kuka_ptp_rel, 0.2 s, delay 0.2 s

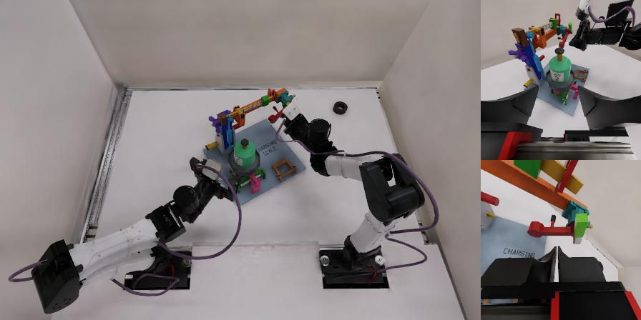R joints 20 98 46 41 -8 -30, 458 -127 146, 86 47 -18, 50 -74 46, 2. L joints -54 46 18 26 -21 0, 233 88 197, 84 -54 -5, -54 -84 -1, 91. Camera -169 41 950, 50 1 -87, -1 -100 -1

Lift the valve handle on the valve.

R: PTP_REL {A1 1.02, A2 -1.10, A3 0.13, A4 -1.89, A5 1.43, A6 0.28}
R: GRIP(1.4)
L: GRIP(92.5)
